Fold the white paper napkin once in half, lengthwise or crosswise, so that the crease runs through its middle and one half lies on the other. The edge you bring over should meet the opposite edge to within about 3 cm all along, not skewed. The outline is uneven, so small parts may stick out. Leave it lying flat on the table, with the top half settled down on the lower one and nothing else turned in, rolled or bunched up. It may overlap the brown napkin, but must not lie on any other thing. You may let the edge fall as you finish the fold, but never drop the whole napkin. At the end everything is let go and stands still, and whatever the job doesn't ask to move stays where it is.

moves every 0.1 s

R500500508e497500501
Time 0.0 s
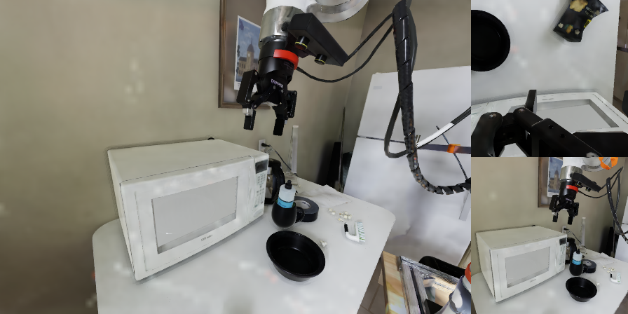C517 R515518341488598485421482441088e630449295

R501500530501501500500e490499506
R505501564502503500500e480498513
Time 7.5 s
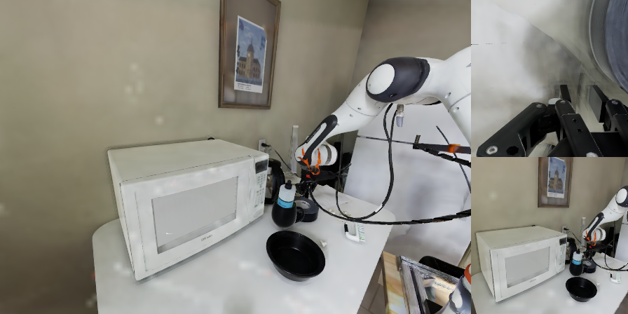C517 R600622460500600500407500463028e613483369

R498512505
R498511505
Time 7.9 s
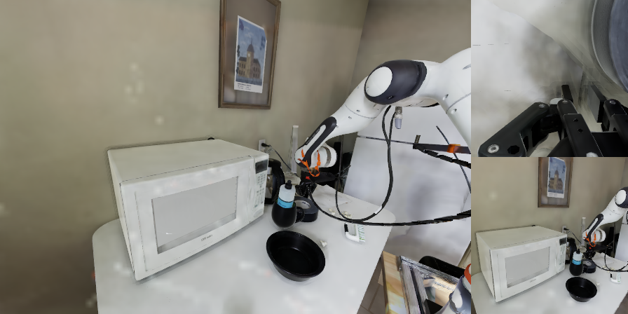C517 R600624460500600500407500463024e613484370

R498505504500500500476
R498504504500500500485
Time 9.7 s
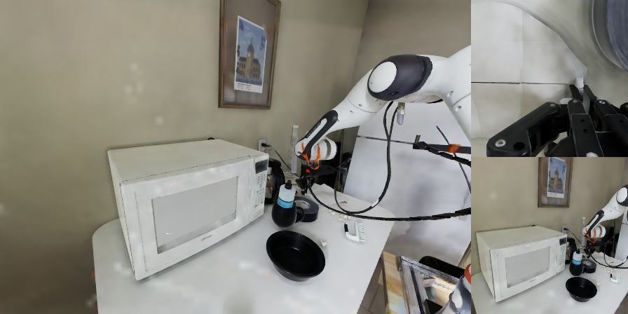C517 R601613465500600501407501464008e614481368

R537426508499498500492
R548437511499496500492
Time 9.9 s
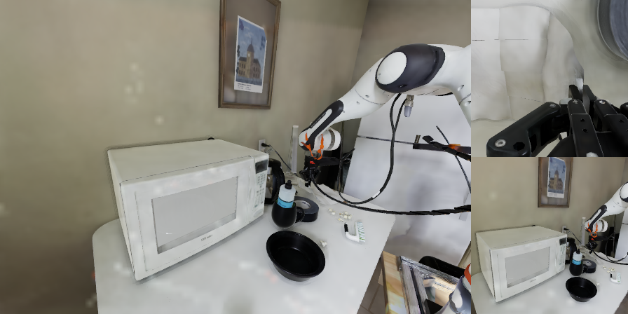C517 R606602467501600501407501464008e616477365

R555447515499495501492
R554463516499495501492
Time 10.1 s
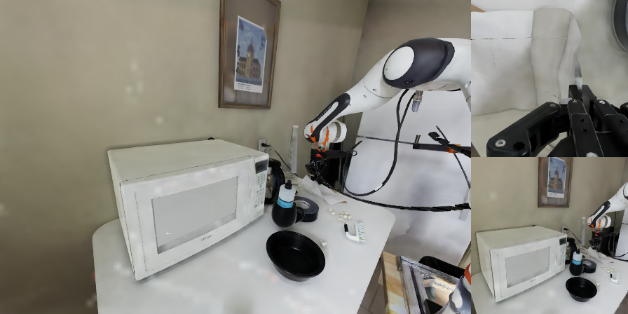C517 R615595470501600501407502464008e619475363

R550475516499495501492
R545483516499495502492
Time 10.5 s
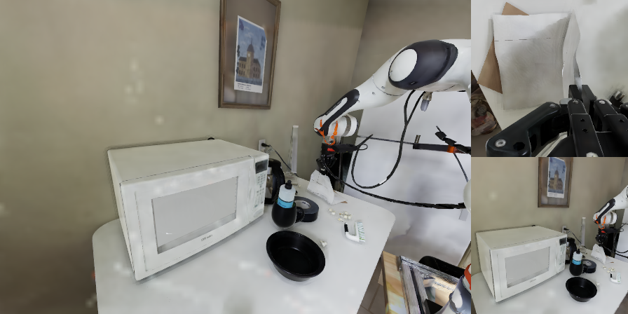C517 R629589474502600501408502462008e623475364

R529505517499495502492
R535508520499495502492
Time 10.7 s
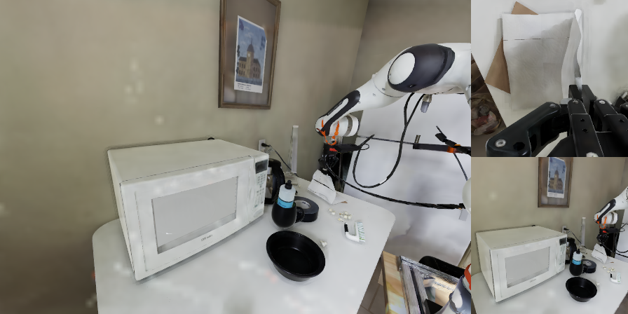C517 R633589476502600501408502461008e625477365

R528507516499496502492
R529512517499496503492
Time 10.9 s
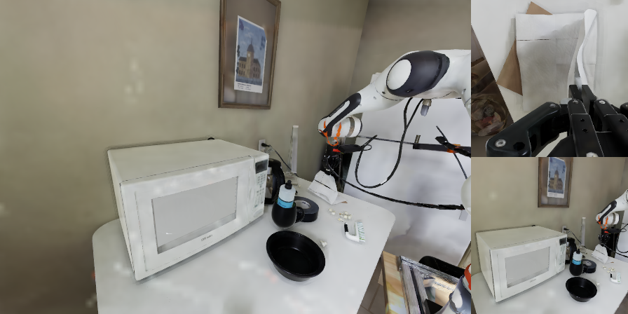C517 R638591478503600501408503460008e627479367

R528517517499495503492
R531522519499495503492
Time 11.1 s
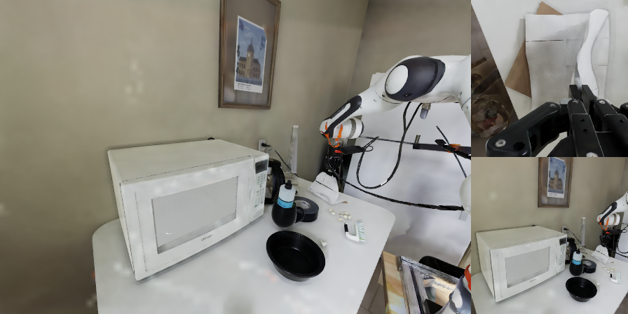C517 R643593480503600500409503459008e628482369

R532529520499495503492
R531534520500496503492
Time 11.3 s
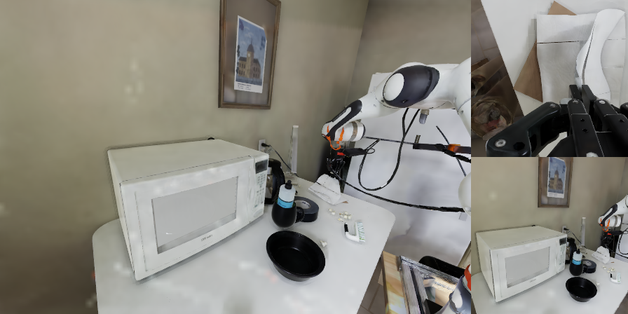C517 R648597482503600500409502458008e630486372

R527535519500496503492
R522538518500496503492
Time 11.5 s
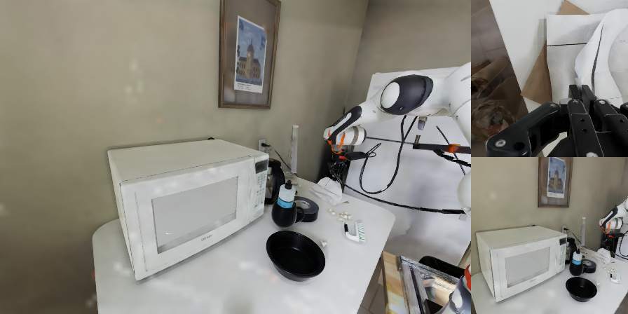C517 R652603483503600499409502458008e632491374

R518538517501496503492
R514535516501497503492
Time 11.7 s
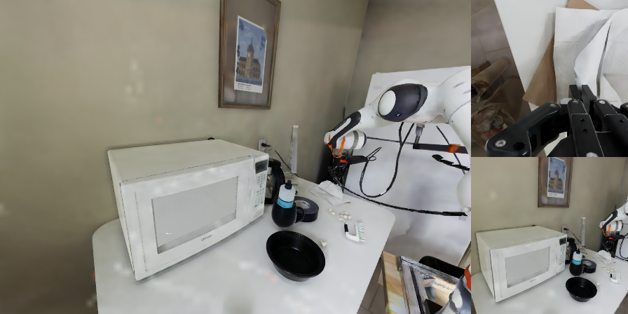C517 R655609484503600498410502457008e634496377

R511531515502497503492
R508525514502497503492
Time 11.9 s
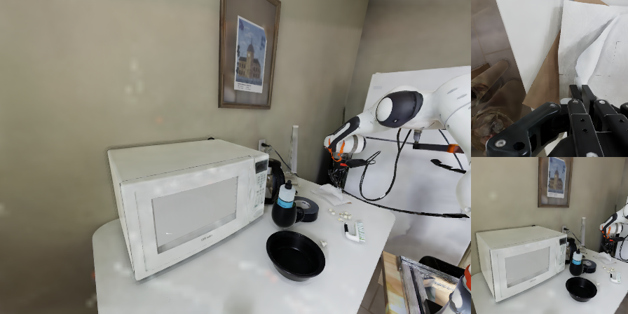C517 R657614485503600498410502457008e635500378

R505520513502497503492
R504516512502497503492
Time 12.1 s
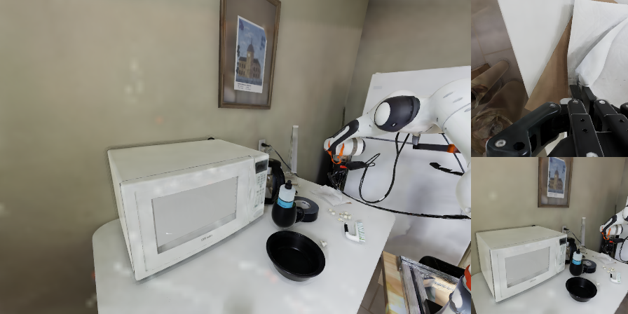C517 R658617486503600497410502457008e635503379

R503511510503497503492
R502509509503498504492
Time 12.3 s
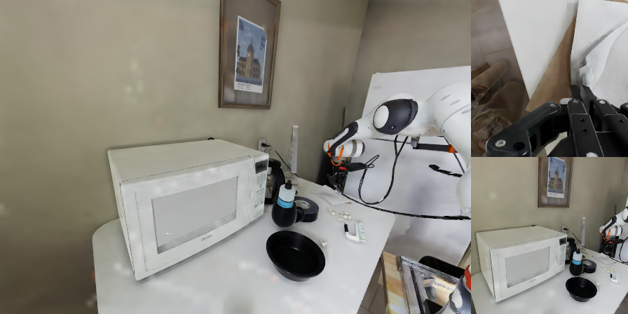C517 R658619486503600497410502456008e635505380

R502508508503498504492
R501509507502498504492
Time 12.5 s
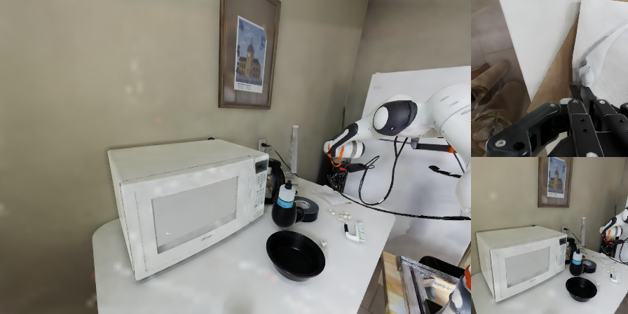C517 R659620486503600498410502456008e636506380

R500509507502498504492
R499509507502498504492
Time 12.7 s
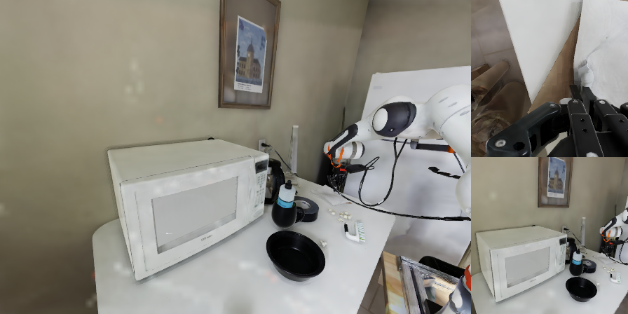C517 R659621487503600497410502456008e636507380

R499506507503498504492
R499503507503498504492
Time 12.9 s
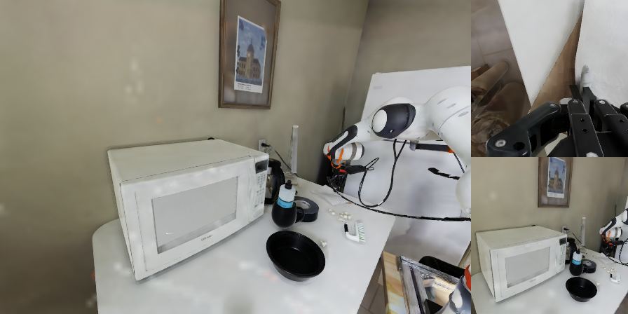C517 R659622487503600497410502456008e636508381

R499500507503498504492
R499499507503498504492
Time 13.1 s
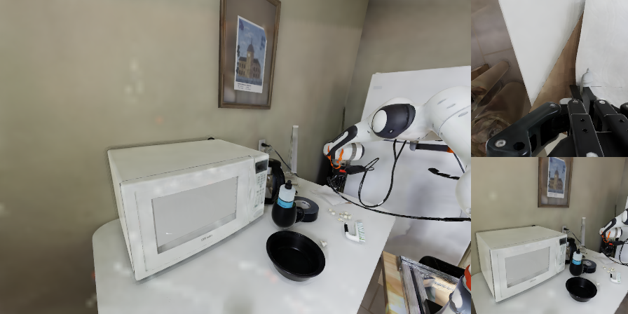C517 R659623487503600498410502456008e636508381

R499499507503498504492
R498500506502498504492
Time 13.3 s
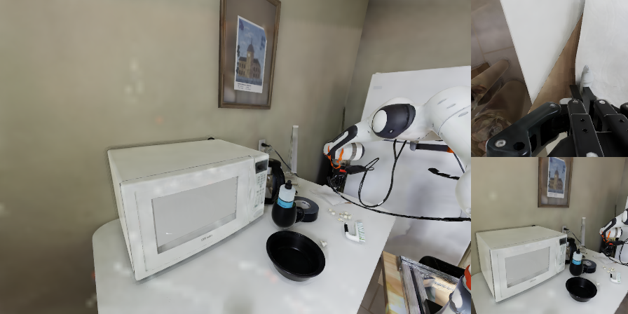C517 R659622487502600498410501456008e636508381

R499500505502498503492
R498501503
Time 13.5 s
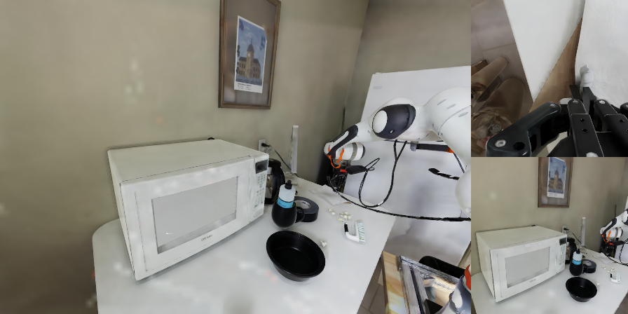C517 R659622488501600499411501455008e636508381

R498501502
R497500501
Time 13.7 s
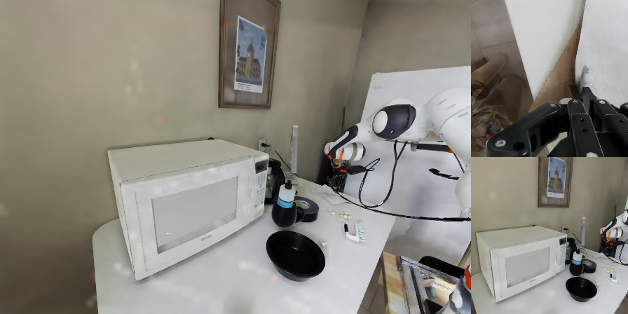C517 R659623488500600500411500455008e637509381

R498500500
hold
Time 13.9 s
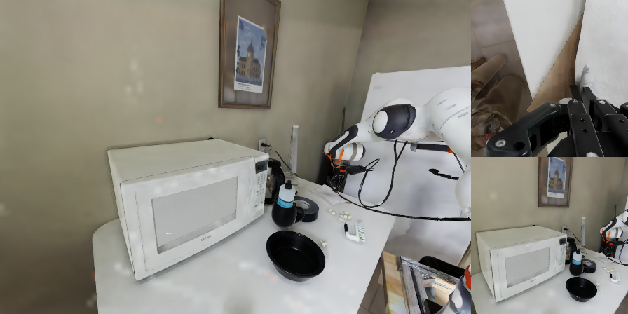C517 R659623488500600500411500454008e637509381

hold
hold
hold
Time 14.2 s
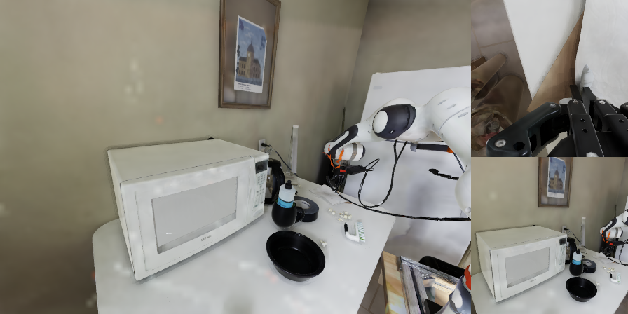C517 R658623488500600500411500454008e637509381

R500500500500500500516
R500500500500500500516
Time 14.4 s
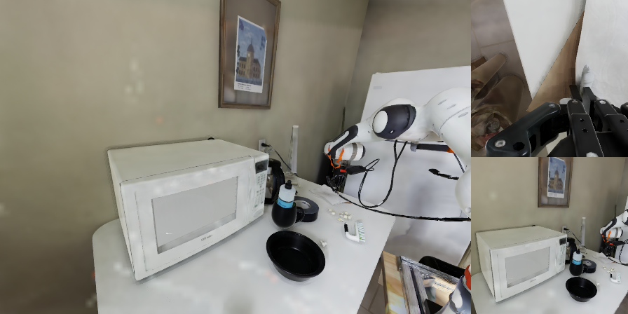C517 R659623488500600500411500454013e637509381

R500500500500500500515
R500500500500500500507
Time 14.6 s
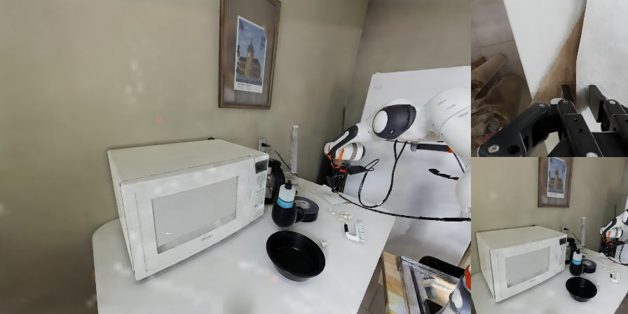C517 R659623488500600500411500454024e637509381

hold
hold
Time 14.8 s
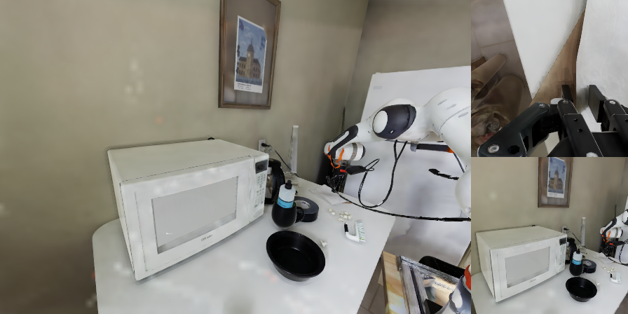C517 R659623488500600500411500454024e637509381

hold
hold
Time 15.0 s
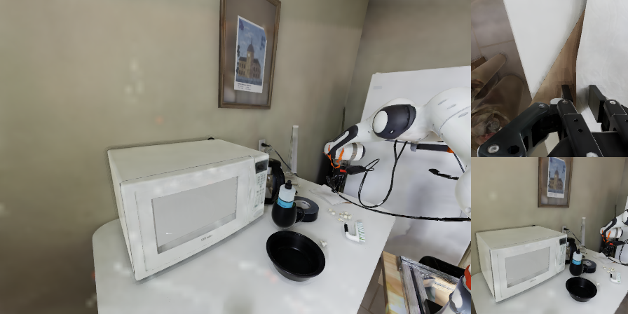C517 R659623488500600500411500454024e637509381

hold
hold
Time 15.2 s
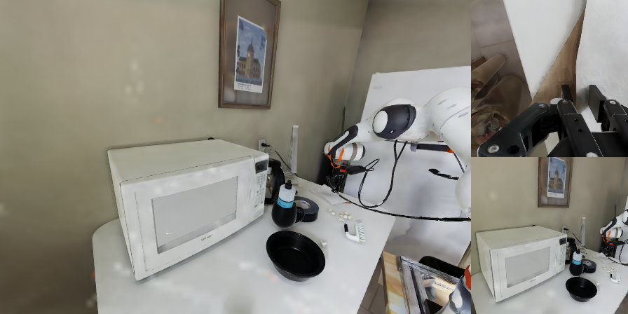C517 R659622488500600500411500454024e637509381

hold
R500487500
R500475500
R497453496500500500512
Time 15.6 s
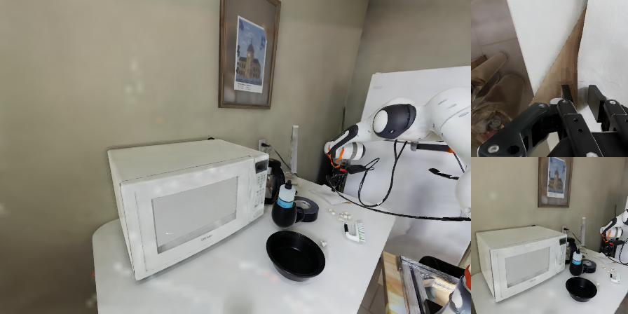C517 R659620490500600501411501454026e637508380

R493434491499500500512
R489421482498500500540
